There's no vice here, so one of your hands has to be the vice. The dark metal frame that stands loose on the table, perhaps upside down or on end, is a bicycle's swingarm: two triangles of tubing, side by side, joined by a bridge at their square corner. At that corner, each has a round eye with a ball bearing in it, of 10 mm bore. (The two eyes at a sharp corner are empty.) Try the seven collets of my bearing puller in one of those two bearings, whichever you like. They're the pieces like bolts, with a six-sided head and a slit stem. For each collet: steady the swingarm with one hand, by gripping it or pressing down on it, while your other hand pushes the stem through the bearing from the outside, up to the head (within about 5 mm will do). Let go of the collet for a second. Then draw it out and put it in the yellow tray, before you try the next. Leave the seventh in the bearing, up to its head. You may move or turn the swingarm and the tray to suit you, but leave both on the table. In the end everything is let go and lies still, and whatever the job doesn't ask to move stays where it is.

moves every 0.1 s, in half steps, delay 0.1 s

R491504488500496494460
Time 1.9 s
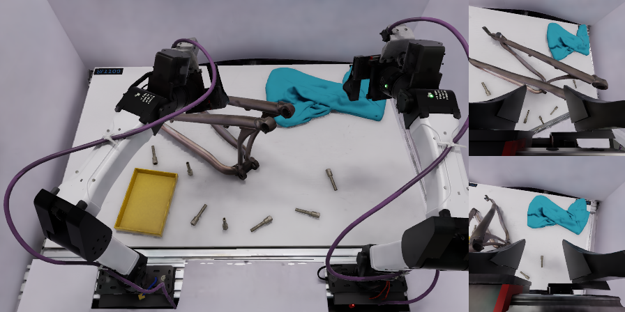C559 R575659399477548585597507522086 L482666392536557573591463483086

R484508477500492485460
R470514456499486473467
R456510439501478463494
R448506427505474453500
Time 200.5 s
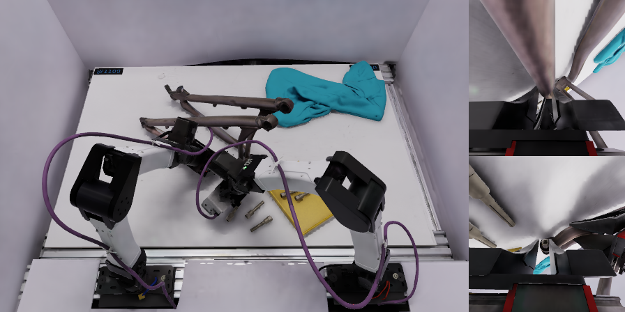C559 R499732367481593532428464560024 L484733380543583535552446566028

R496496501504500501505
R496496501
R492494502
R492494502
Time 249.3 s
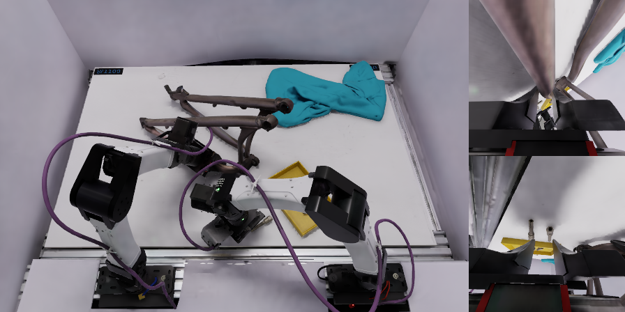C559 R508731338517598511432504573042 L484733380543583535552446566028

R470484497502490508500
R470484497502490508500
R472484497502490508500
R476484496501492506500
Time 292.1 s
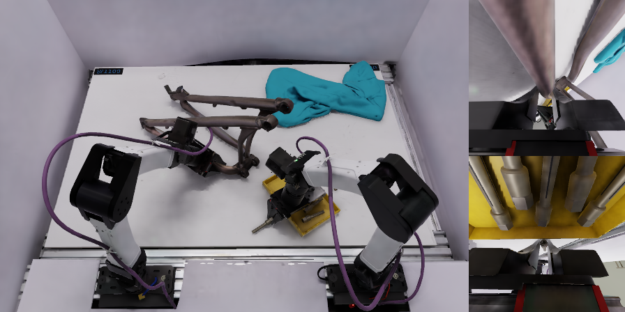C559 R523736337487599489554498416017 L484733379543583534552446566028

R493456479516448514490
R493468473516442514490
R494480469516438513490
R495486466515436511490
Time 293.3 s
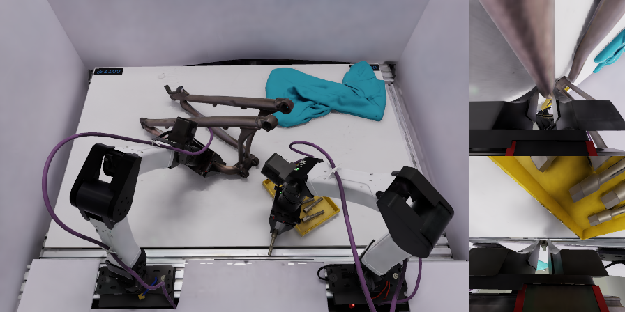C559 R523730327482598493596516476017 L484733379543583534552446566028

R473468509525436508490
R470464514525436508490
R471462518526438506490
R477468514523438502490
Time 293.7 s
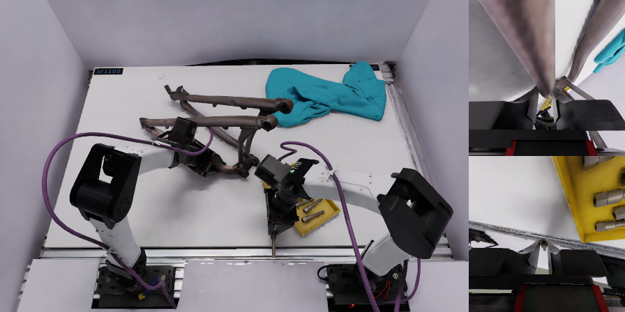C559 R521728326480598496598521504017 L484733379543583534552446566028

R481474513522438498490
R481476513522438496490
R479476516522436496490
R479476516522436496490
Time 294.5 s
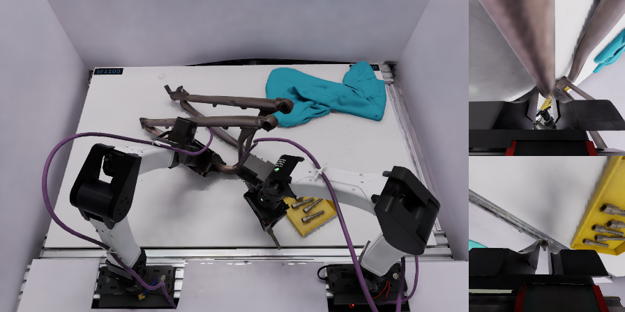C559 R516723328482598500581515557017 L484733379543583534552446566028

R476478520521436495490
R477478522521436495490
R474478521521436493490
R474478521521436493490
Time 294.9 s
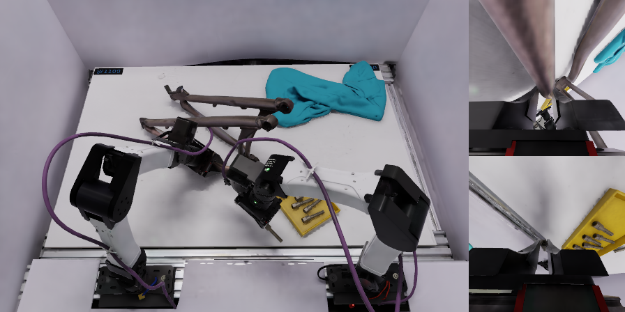C559 R513721330484599502562508578017 L484733379543583534552446566028

R473480523521438493490
R473482523521438493490
R473482525521438493490
R472482526521436493490
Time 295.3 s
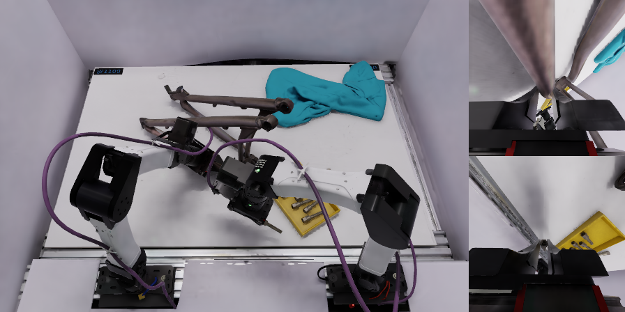C559 R511720331486599505539501592017 L484733379543583534552446566028

R472484526521436493490
R469484524521436493490
R469486524521436493490
R468486527521436493490
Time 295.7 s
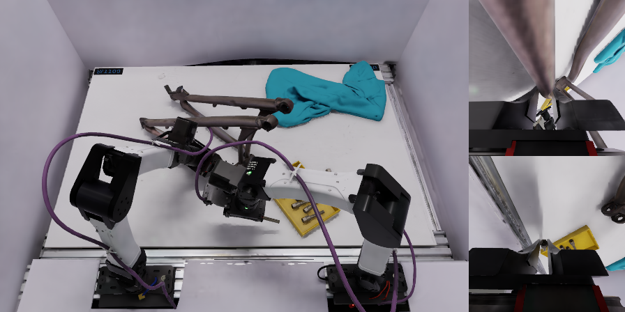C559 R508720334488599507512494599017 L484733379543583534552446566028

R468488527521436493490
R468488529521436493490
R466490527519436493490
R464490528519436493490
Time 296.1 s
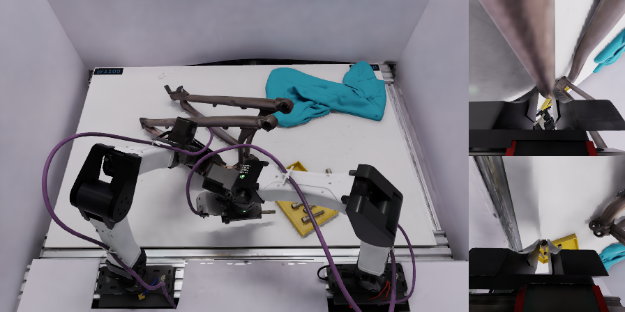C559 R506721336490599509484489598017 L484733379543583534552446566028

R462490528519436495490
R460492529519436495490
R460494529519434495490
R458496531519434495490
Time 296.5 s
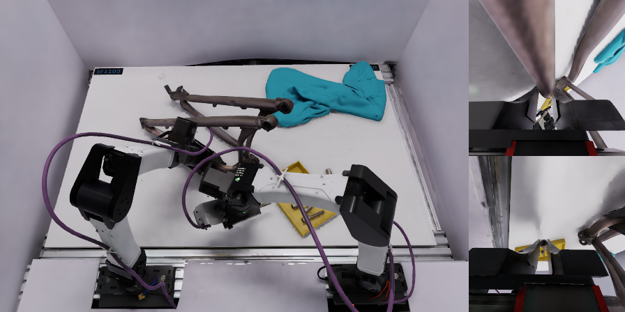C559 R504722338492599511457487589017 L484733379543583534552446566028

R457498532519434495490
R457500532520434497490
R458504531519434495490
R461508533519434495490
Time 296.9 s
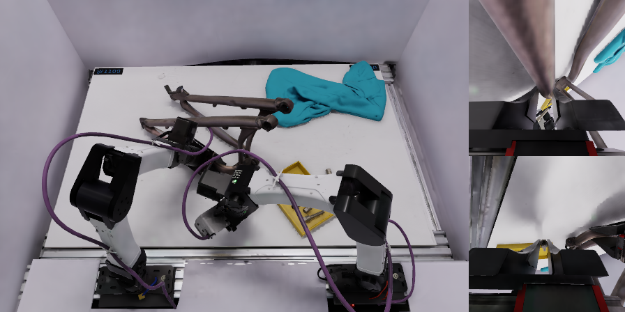C559 R501724341492599513434485573017 L484733379543583534552446566028

R467516533519434493490
R474522536518436491490
R479524538516442492490
R480522542517452494490
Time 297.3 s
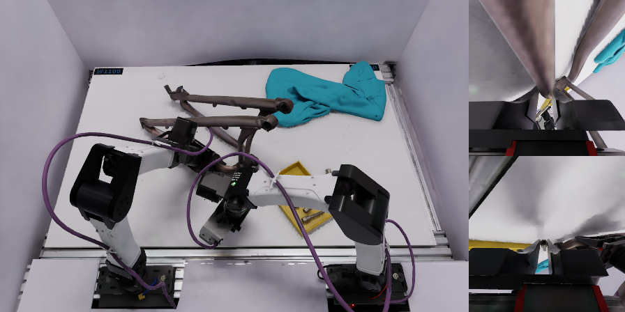C559 R498726344490598515415484551017 L484733379543583534552446566028

R482518544515460494490
R486514543514468497490
R488506534512478497490
R491504529510484499490
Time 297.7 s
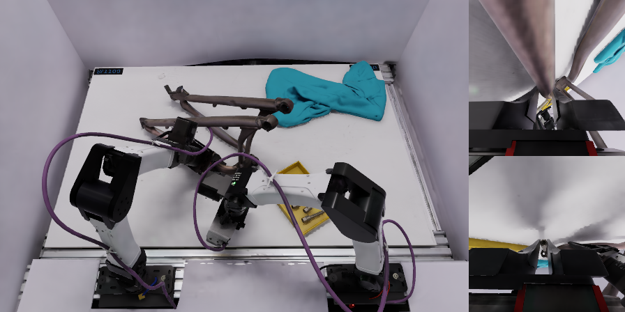C559 R497730348490598517407485534017 L484733379543583534552446566028

R492504527508488500490
R493506529508490500490
R495510530508492498490
R496508526506494499490
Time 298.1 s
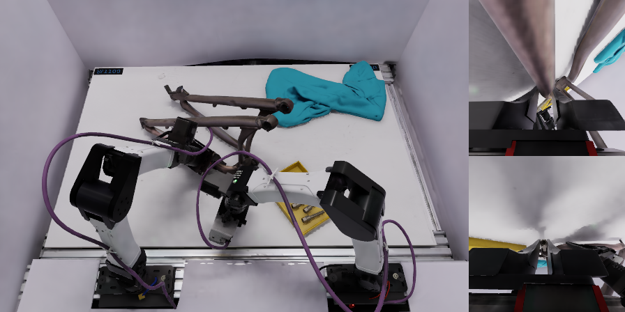C559 R496731351489598518406484530017 L484733379543583534552446566028

R495504520506494499490
R494500516506496500490
R493498514506496500490
R493498512506498500490
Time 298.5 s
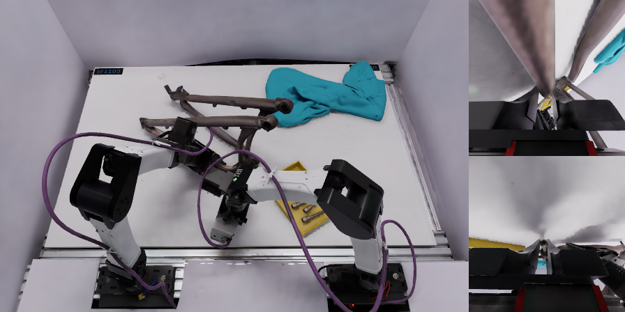C559 R497732352490598518405485528017 L484733379543583534552446566028

R495498512
R495498512
R496498509
R496496507
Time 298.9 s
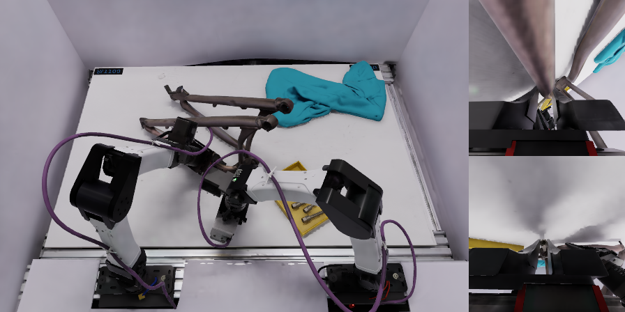C559 R496732353490598519405485527017 L484733379543583534552446566028

R497494505
R497494503
R497496503
R496496501
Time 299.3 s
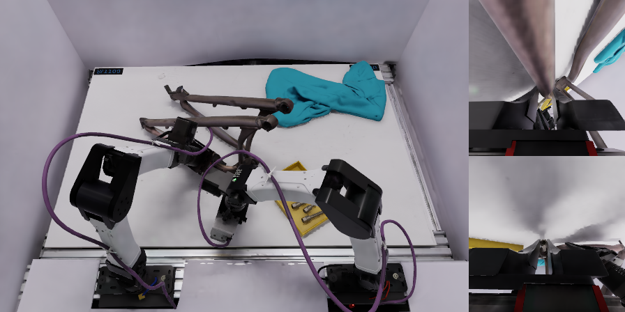C559 R496732354490597520405485527017 L484733379543583534552446566028

R496496501
R496496501
R496496501
R496496501
R496496501
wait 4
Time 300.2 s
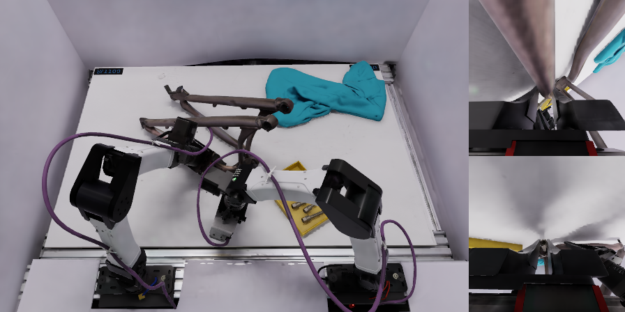C559 R496731354489597520405484527017 L484733379543583534552446566028

R502502500
R504502499
R504504501
R507504502
R507504504
R510504506500502498490
R510504506
R509502504
R509502504
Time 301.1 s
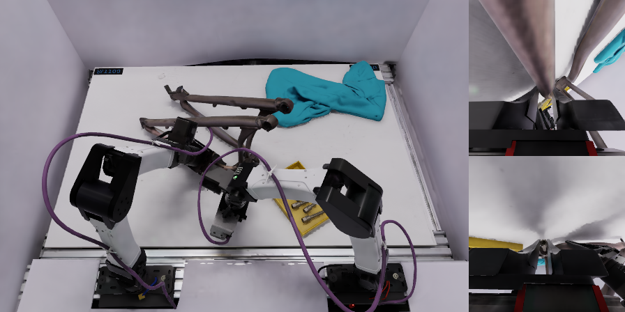C559 R497731355490597521405484528017 L484733379543583534552446566028

R512502505499498496490
R512504507
R514502507
R514504507
R514502507
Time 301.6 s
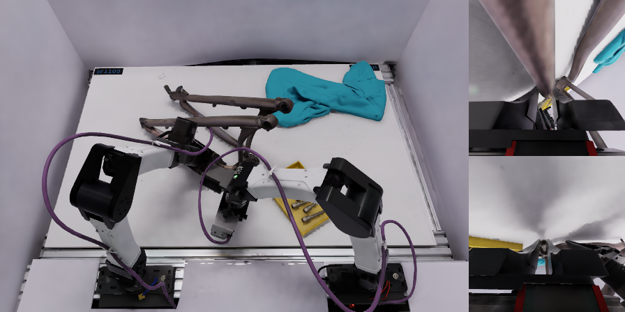C559 R497731355490597520405484527017 L484733380543583535552446567028

R514504505
R514504505500504498490
R513502503498508499490
R513502503498510500490
R511504501499514502490
R513504501497518503490
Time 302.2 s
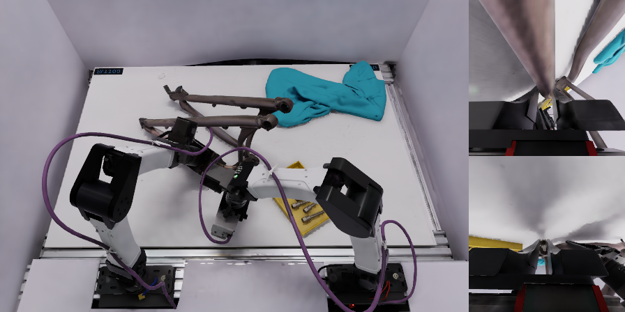C559 R497731356490597520405484527017 L484733380543583535551446567028

R513504501497518503490
R513504501496514501490
R513504501498512500490
R510504498498508499490
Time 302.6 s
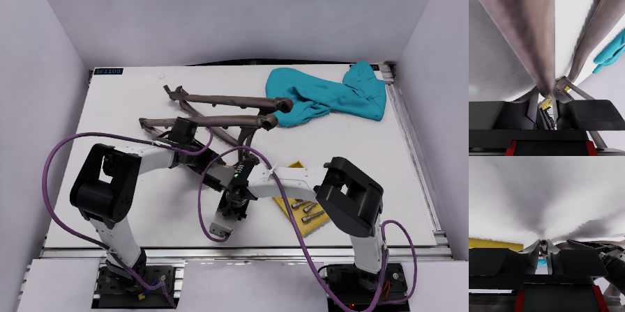C559 R497731356489597520407483531017 L484733380543583535551446567028

R512504497498508499490
R512504497498506499490
R510504498
R510504498
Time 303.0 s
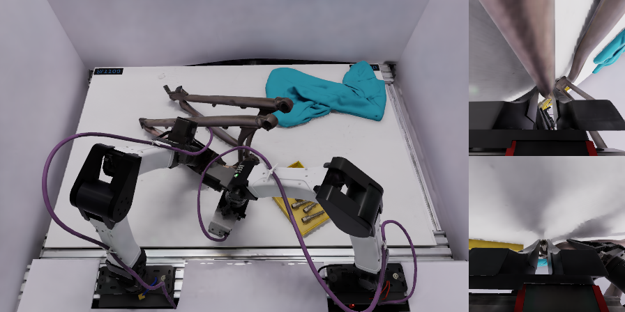C559 R497731356488597521407482533017 L484733380543583535551446567028

R512504497
R512502497
R512504497
R512504497
R510504498
R507504496500508500490
R503506497503516503490
R498504500504526509490
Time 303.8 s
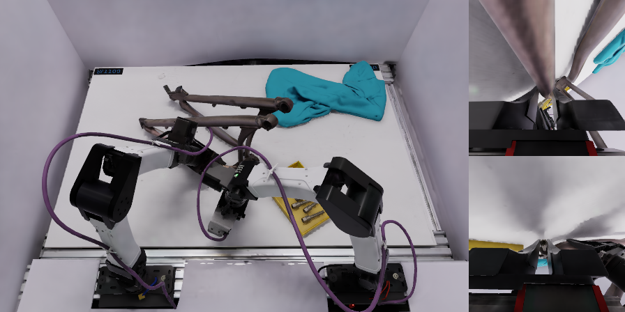C559 R496731356487597521408481535017 L484733380543583535551446567028

R493504504506532515490
R489504507507536519490
R488504509509538520490
R493504506508530515490
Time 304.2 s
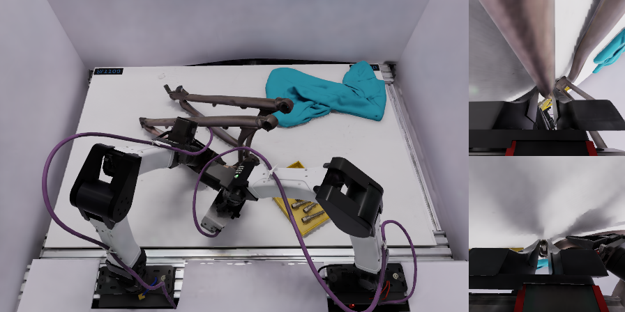C559 R494731358482595524416472546017 L484733380543583535552446566028

R494504508510528514490
R493504506509524512490
R493502506509522512490
R497502503506516509490
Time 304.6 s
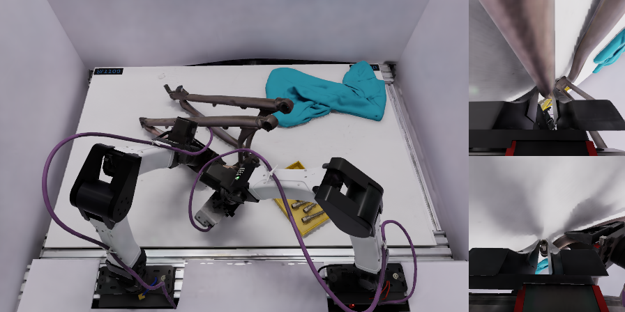C559 R493731360478593531426464556017 L484733380543583535552446566028

R499502502505510505490
R500502502504506501490
R502502501
hold
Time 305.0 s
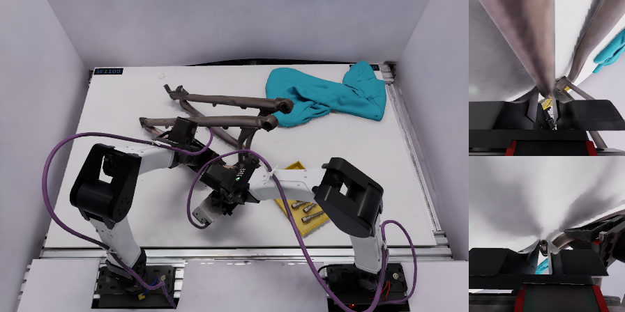C559 R493731361477591533430460559017 L484733380543583535552446566028

hold
hold
hold
hold
hold
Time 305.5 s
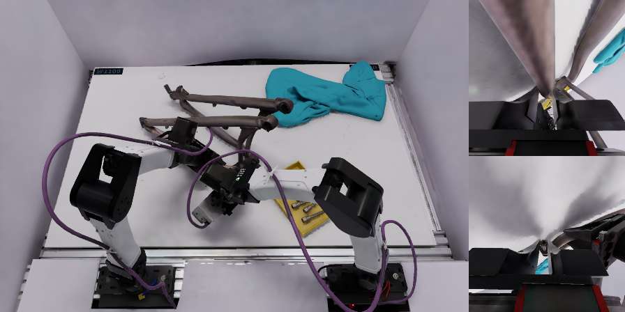C559 R493731361477591534431460560017 L484733380543583535552446566028

hold
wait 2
R508502506
R512504515
R518506522499498496490
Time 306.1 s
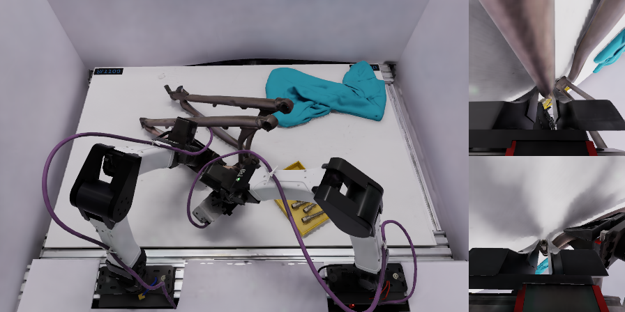C559 R493731361477591535431460560017 L484733380543583535552446566028

R521506528
R519504524
R516504523
R513504517496496499490
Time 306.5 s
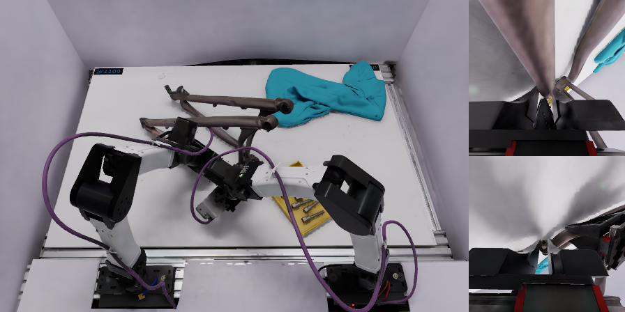C559 R496732365478591536431460560017 L484733379543583534552446566028

R513504517496494499490
R513504517496494499490
R510504516496494499490
R507504513496494499490
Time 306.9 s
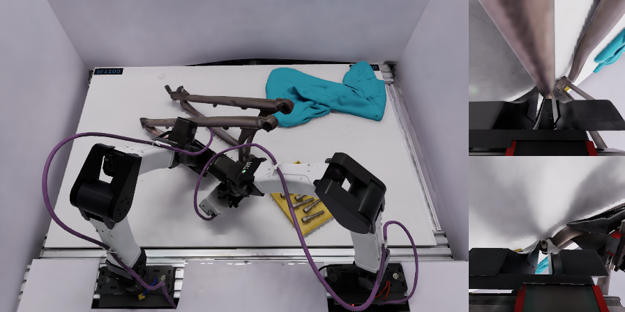C559 R498732367479591535431461560017 L484733379543583534552446566028

R504502509496494499490
R504502509496496501490
R502502508
R501502506
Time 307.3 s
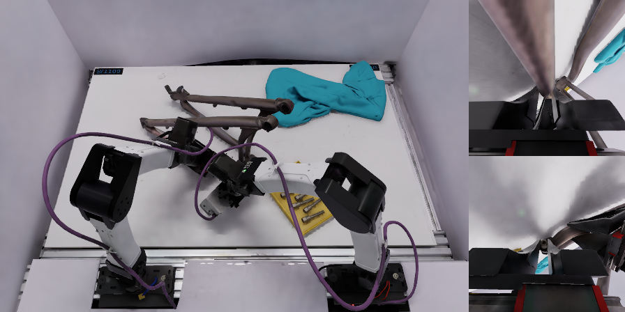C559 R498732367479591535430461560017 L484733379543583534552446566028

R501502506
R501502506
R501502506
R501502506
R501502506
R501502504
R501502504
R501502504
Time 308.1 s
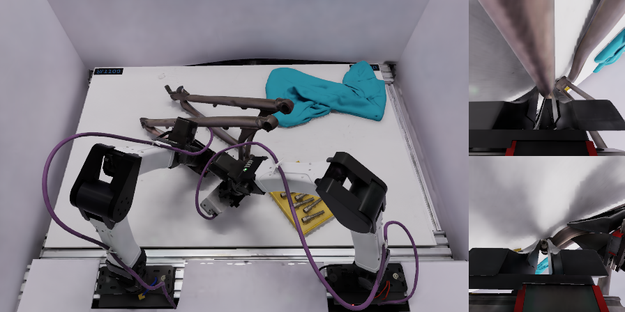C559 R498732367478592534430461560017 L484733379543583534552446566028

R501502504
R501502504
R501502504
R501502504
R501502504
R499502502
R498502500
R498502500500498498514
R498502500500498498507
R499502502500498500506
R490500502
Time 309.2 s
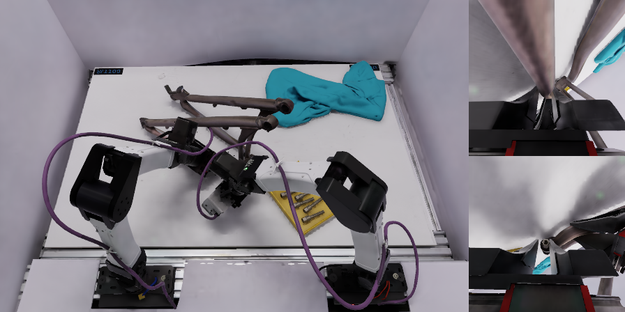C559 R499733367480592533429463560026 L484733379543583534552446566028

R490500502
R492500500
R492500500
R491498496500498500500
R489498490501498498500
R489498490501498498505
R490498492501498498505
R490498492
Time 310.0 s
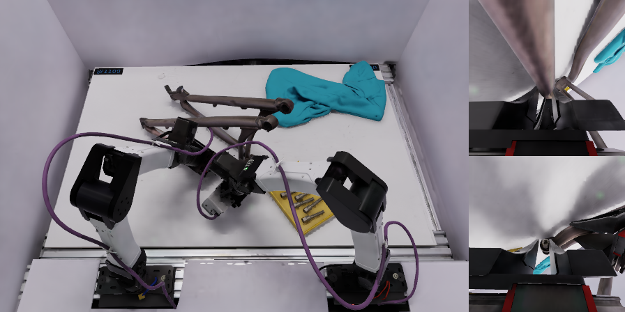C559 R499733367480592533429464560027 L484733379543583534552446566028

R486496493
R486496495
R486496495
R489496497
R489496499
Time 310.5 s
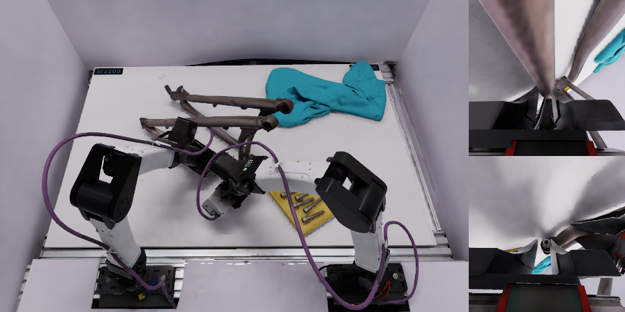C559 R500733367481593533428464560029 L484733379543583534552446566028

R489496499
R491496498
R491494498
R491494498
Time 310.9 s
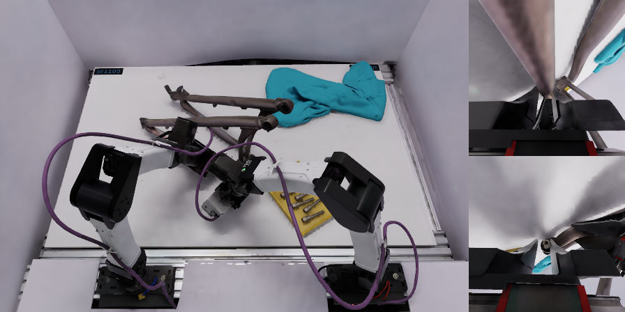C559 R500733367483593533428465560029 L484733379543583534552446566028

R491494498
R491494498
R491494498
R492494500
R494494500
R494494501
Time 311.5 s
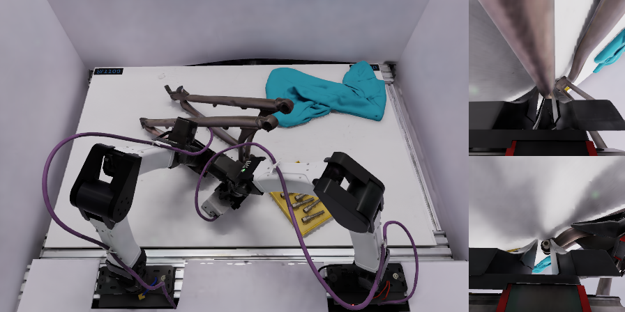C559 R499733367482593533428465560029 L484733379543583534552446566028

R496494501
R496494501
R496494501
R496494501
R496494501
R496494501
R496494501
R496496501
R496496501
R498496500
R499496502
R498496500
R498496500
R499496502
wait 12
R502500500500500500471
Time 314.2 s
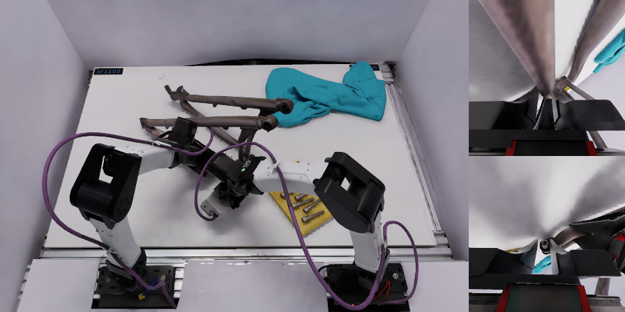C559 R499732367481592533428464560029 L484733379543583534552446566028

R502500500500500500472
R502500500500500500482
R504502499500500500484
R504502499500500500484
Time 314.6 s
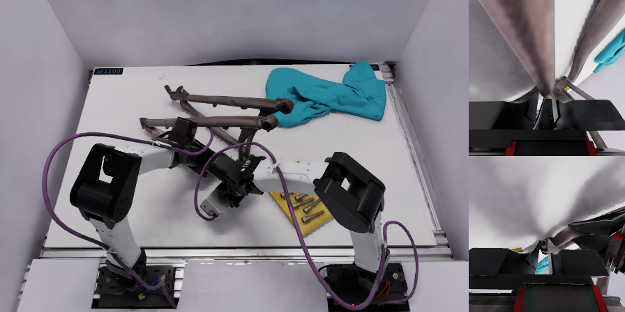C559 R498732367481592533428463559018 L484733379543583534552446566028

R504502499500500500484
R504500501501502498490
R505498503
R499498494
R492496484
R486494477504502499490
R480494470
R478492469
R478492469504504501490
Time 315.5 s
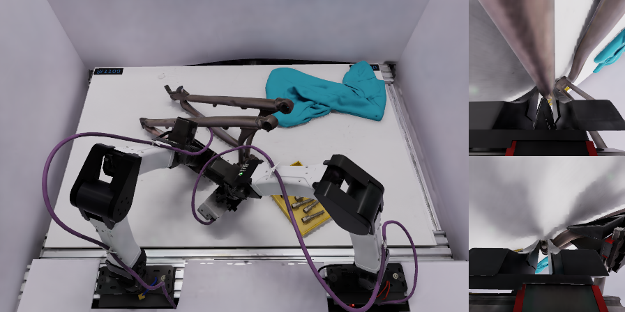C559 R496732364480592534428463559018 L484733379543583534552446566028

R478492471505504503490
R478490471505504503490
R477490473505506503490
R479490474505506505490
